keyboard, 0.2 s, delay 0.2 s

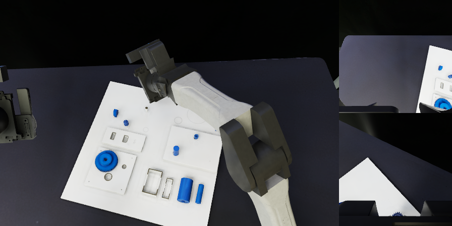R -46 772 500, -35 76 55, 84 0 54, 18. L -331 601 307, -8 70 71, 100 2 9, 73. Camera 820, 0 87 49, 100 0 0

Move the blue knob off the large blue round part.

R> x18
